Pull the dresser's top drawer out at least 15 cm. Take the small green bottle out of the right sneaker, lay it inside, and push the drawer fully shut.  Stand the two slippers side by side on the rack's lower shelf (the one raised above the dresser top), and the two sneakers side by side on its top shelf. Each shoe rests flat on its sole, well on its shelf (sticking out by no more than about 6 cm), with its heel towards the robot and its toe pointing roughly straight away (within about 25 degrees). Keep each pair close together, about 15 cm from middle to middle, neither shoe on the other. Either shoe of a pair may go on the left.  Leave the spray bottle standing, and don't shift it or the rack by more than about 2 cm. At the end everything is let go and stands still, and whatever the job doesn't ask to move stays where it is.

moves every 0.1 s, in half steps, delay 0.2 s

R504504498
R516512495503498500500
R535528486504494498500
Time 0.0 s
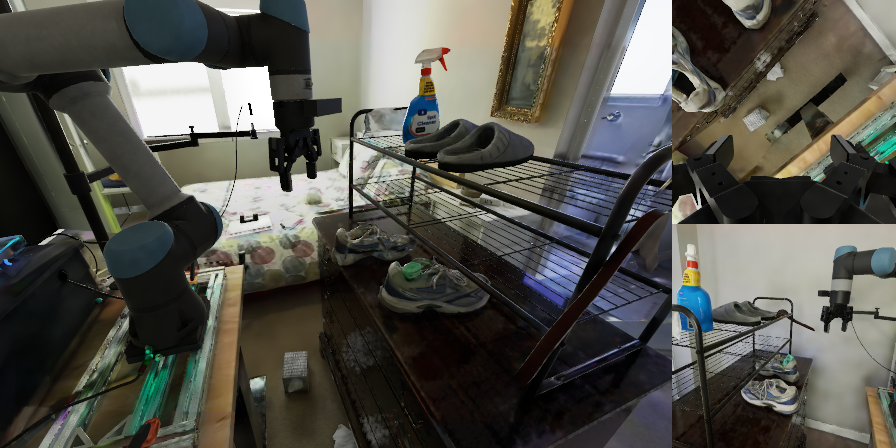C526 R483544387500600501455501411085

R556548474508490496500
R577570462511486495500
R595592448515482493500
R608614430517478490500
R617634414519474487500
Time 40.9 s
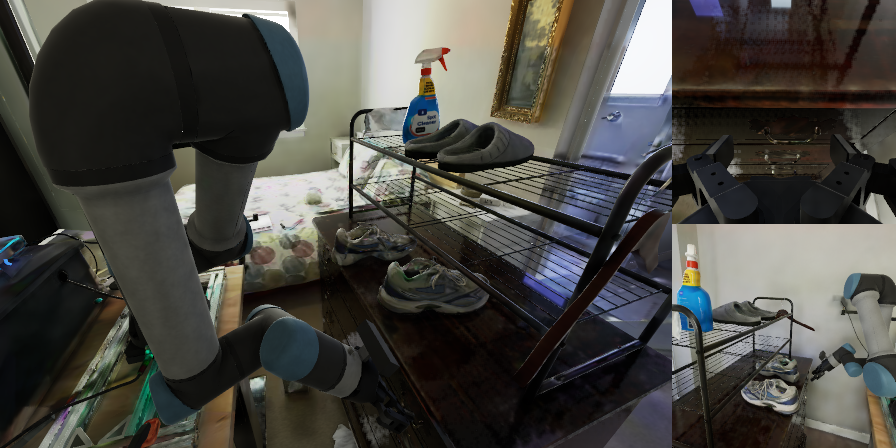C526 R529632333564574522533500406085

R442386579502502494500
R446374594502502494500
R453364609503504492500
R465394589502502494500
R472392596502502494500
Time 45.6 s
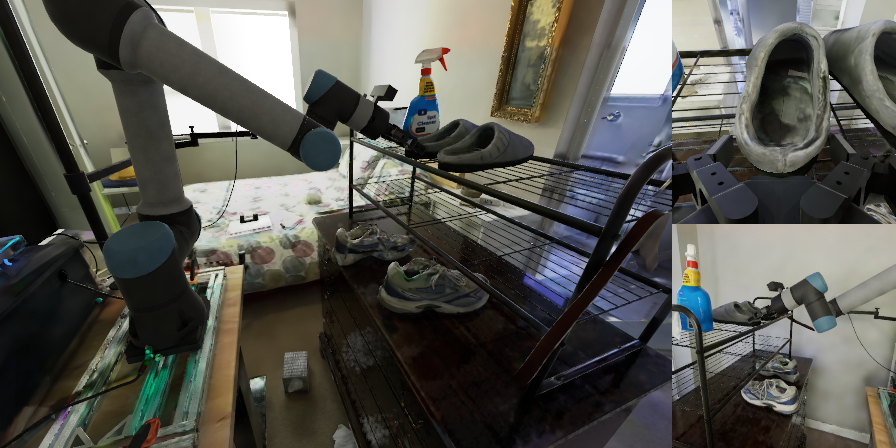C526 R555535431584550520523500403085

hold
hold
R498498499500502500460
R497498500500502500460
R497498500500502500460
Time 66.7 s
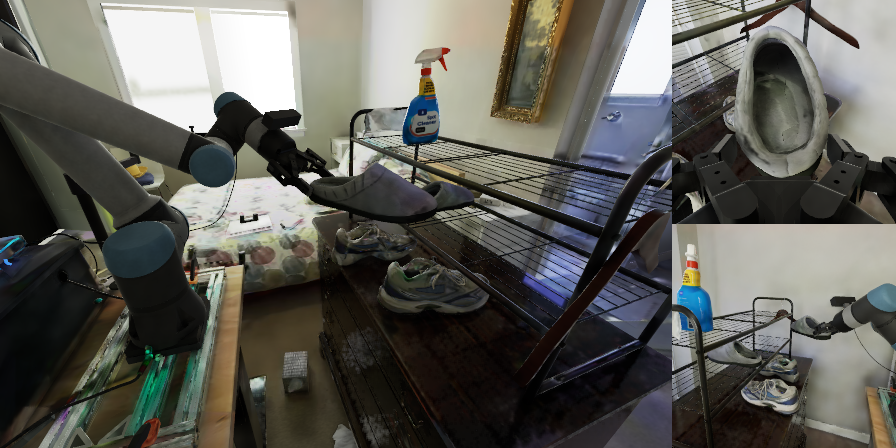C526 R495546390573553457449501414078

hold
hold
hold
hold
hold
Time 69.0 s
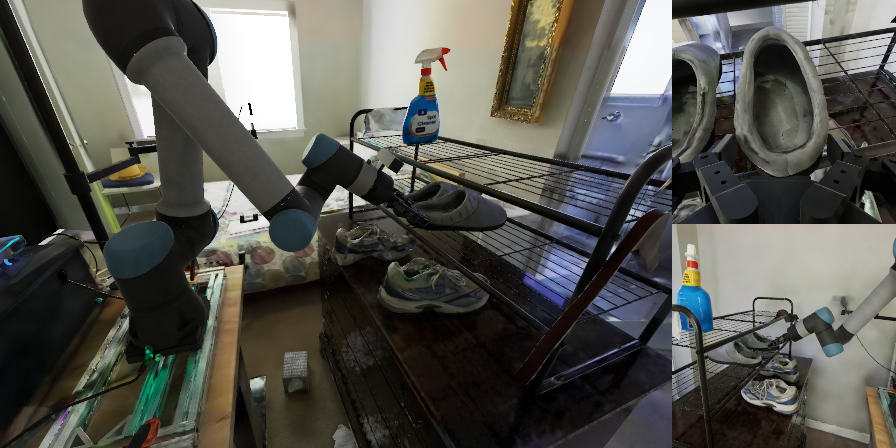C526 R555569401581556517516506401078

R536516484497482488490
R521508488497490493490
R512504494498494496490
R508502496
R505500496
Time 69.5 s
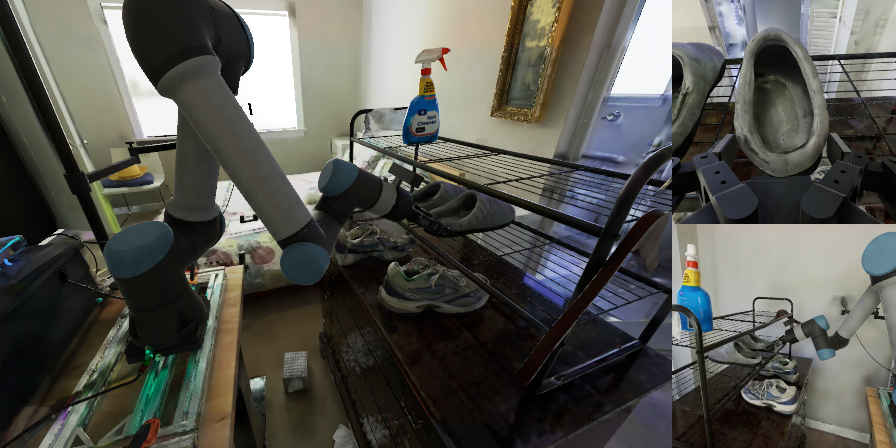C526 R563573398583549528531503405078

R504500498
R504498498
hold
hold
hold
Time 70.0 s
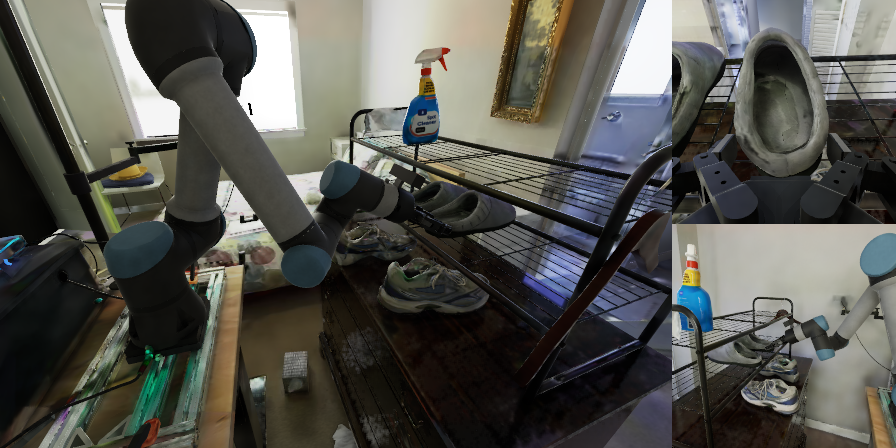C526 R563573398583548529532502405078

hold
R500512500
R499532502
R497540500
R497536500
R497528500
R497518500
R497510500
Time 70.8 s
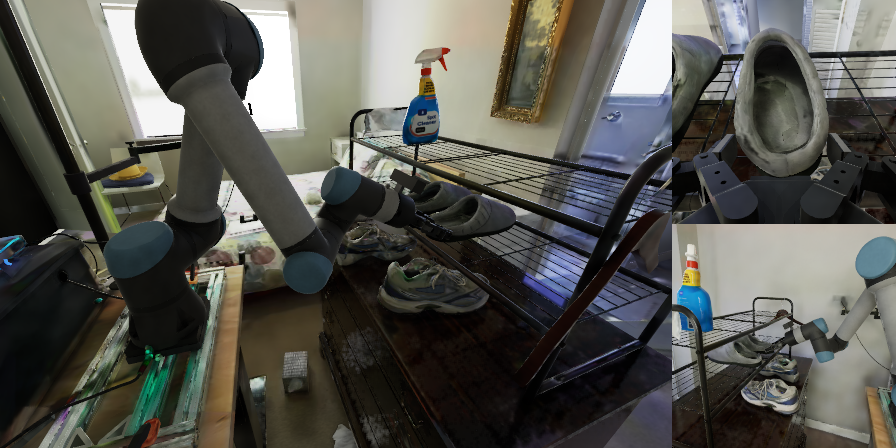C526 R564576398583548529532502405078

R497506500
R497504500
R497504500
R497504500
hold
hold
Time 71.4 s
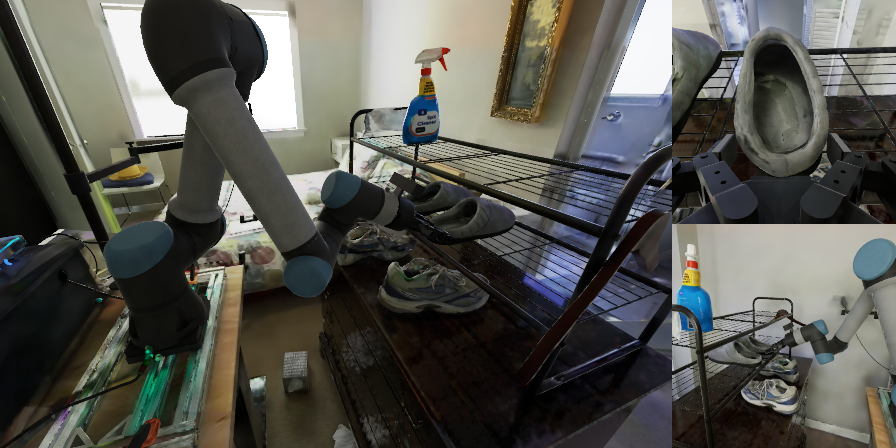C526 R564578398583548529532502405078

hold
hold
hold
R500498500500500500514
R500498500500500500507
R500498500500500500507
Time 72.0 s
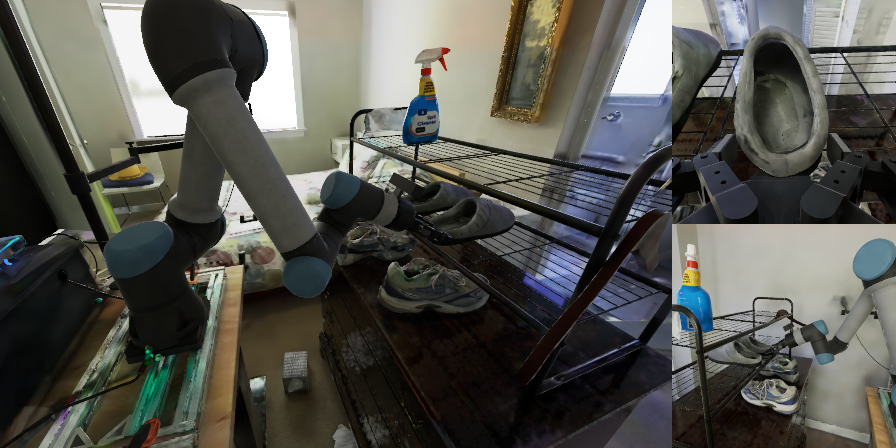C526 R564578398583548529532502405078

R500500500500500500507
R500500500500500500507
hold
hold
hold
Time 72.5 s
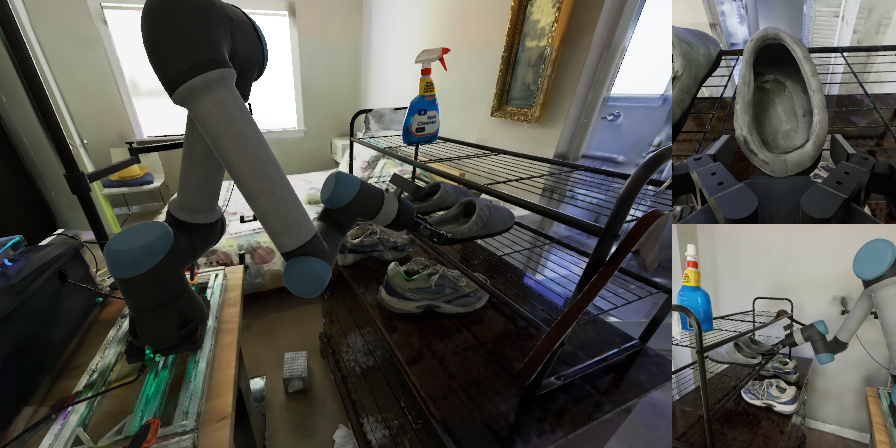C526 R564578398583548529532502405085

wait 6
R462470487
R427442474500500503500
R395416458497502510500
R376398447493502520500
R389408442490502535500
R406424442484502545500
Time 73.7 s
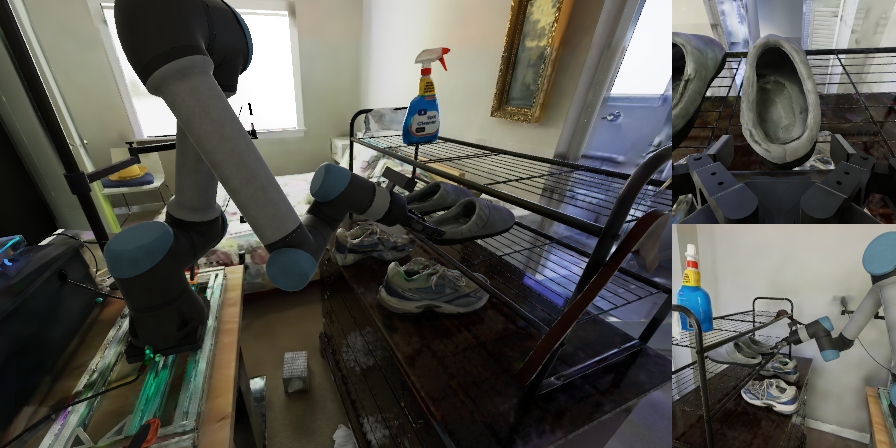C526 R557573395582550528532502405085

R435450457487502538500
R457470471492500529500
R476480482495500516500
R489488492497500508500
R496492495
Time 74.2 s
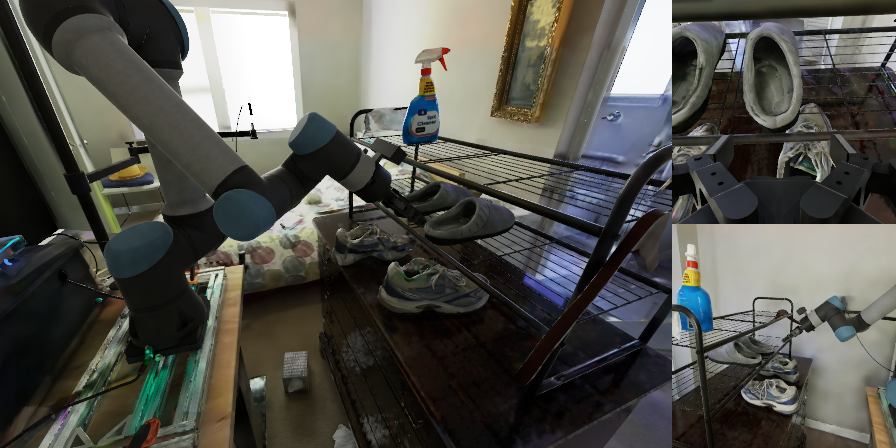C526 R544563388572565524530503405085

R500494497
R501494498
R501496498
hold
hold
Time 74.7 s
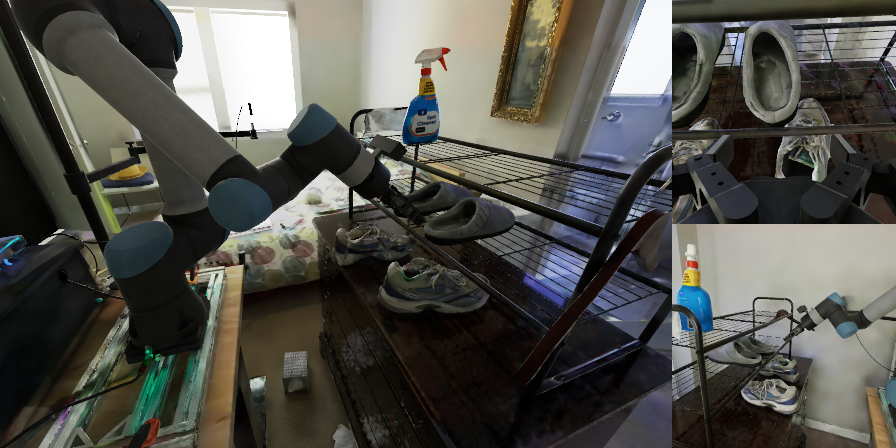C526 R543562387570568524530502405085

hold
R504514501501502506500
R508546499496504522500
R511590498492508541500
R508632499484512563500
R499656502478512575500
R489656505474510577500
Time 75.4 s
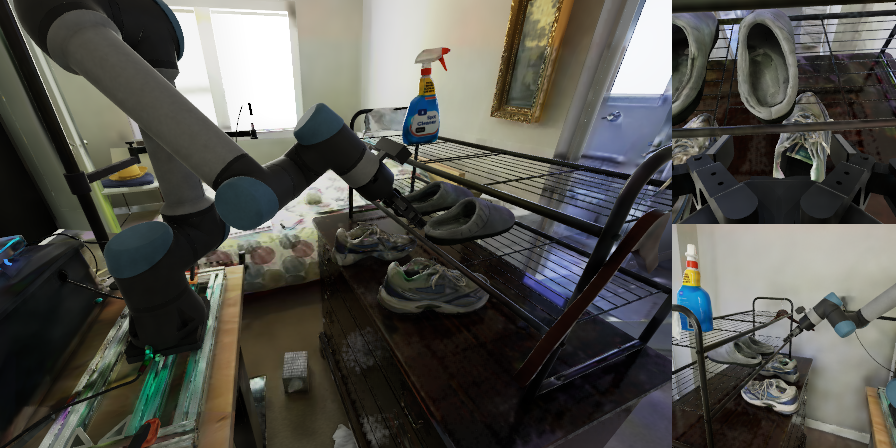C526 R544566386565573521528503404085

R484630505477508565500
R485590507482504546500
R489556505489502529500
R492532504494500515500
R495518504497500508500
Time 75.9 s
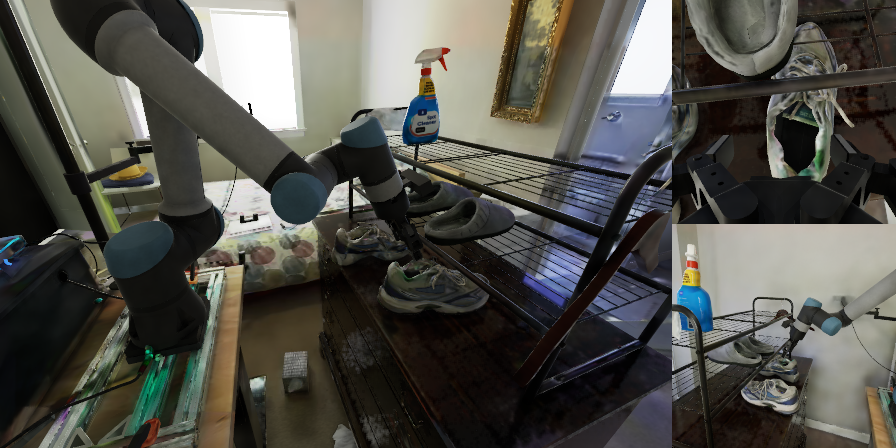C526 R544585386538592509522501403085

R496512505
R496508505
R496506505
R498504503
hold
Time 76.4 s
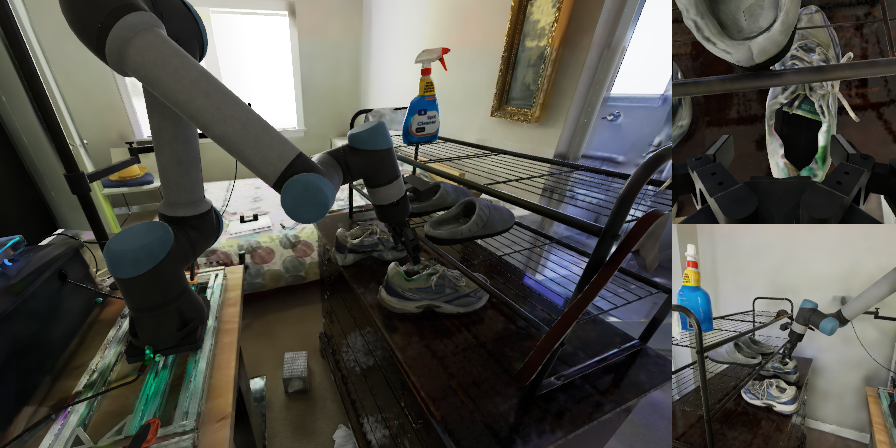C526 R543588386534594507522500402085

hold
hold
hold
R502510504500500500460
R504520505500500500460
R506530509500500500460
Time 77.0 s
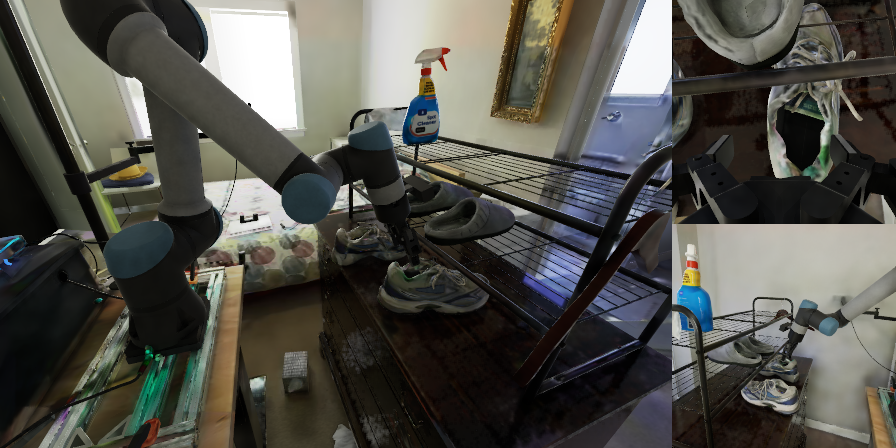C526 R543588387534594507522500402085

R505534511
R505536511500500500472
R505534511500500500487
R503528510
R504526508
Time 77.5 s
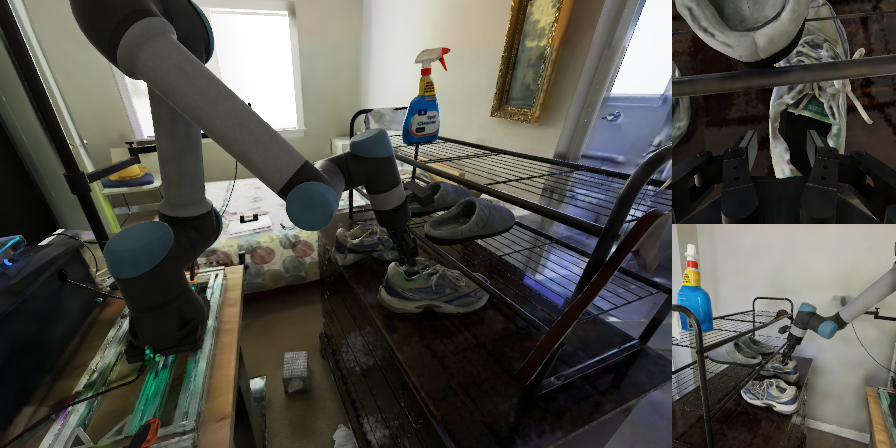C526 R544592388533594507522500402045

R504524505
R505522504
R506522502
R506520502
R504518501
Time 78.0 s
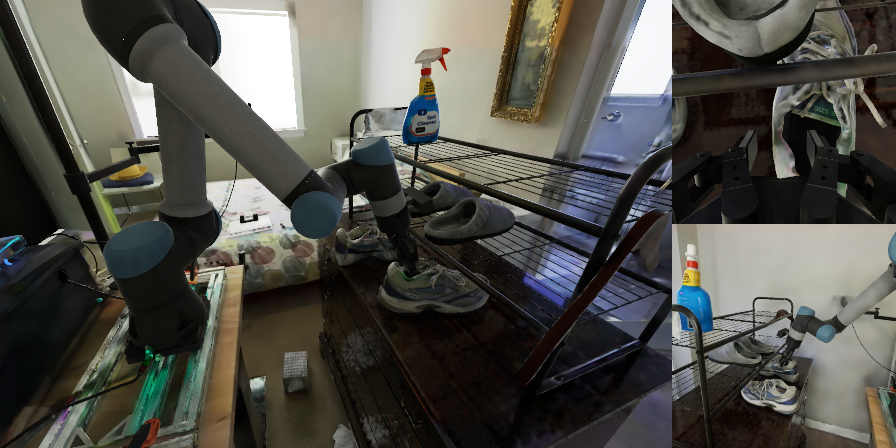C526 R544596389533594508522500402045

R504516501
R504514501
R504514501
R504512501
R504510501
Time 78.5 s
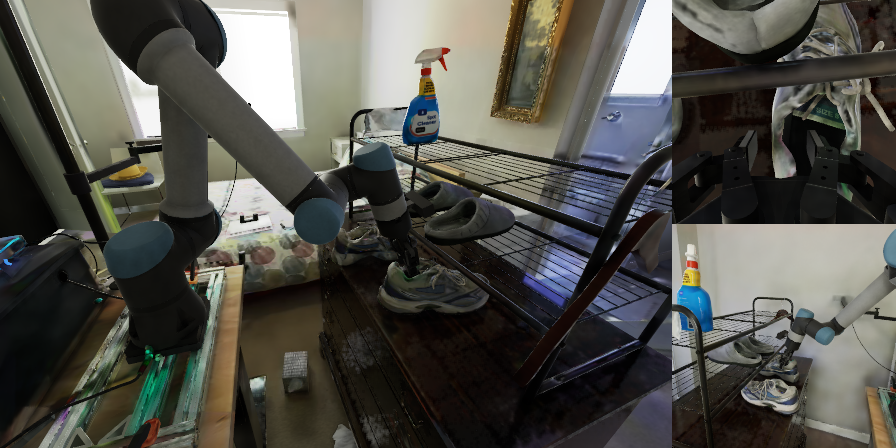C526 R545599389533594508522500402045

R503510502
R503508500
R504508501
R503508500
R503508500
